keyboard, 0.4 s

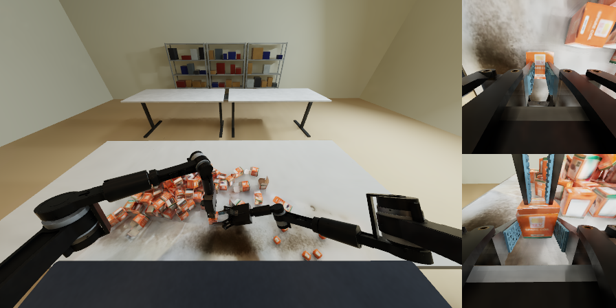R -88 750 341, -92 40 4, 4 0 100, 47. L -100 702 343, 0 100 -1, 3 1 100, 18. Base. Camera 772, 0 63 78, 100 0 0

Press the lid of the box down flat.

R> x2 L> d1 f3
